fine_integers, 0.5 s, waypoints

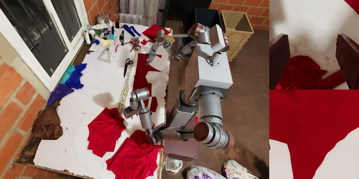R 390 -426 91, 29 1 -96, 0 -100 -1, 84. L 411 206 117, -1 0 -100, -74 -68 1, 41. Camera 321 656 1183, 10 -54 -83, -98 -19 0
38976,-42625,9138,-30980,25,-4579,8400,41112,20621,11702,28691,-12611,-87,4064

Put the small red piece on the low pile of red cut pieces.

38970,-42612,9130,-30973,42,-4602,8400,32368,7404,9876,23955,-20304,18,3092
